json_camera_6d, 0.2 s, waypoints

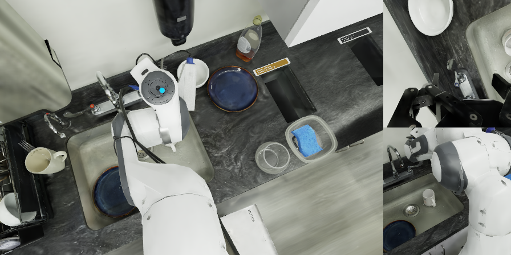R -107 -137 783, -11 -17 98, -8 98 16, 88. Camera 884, 0 -28 -96
{"arm": {"position": [-0.107, -0.137, 0.783], "rotation": [0.990, 0.059, 0.126, -0.079, 0.984, 0.160], "gripper": 0.088}}

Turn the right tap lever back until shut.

{"done": true}
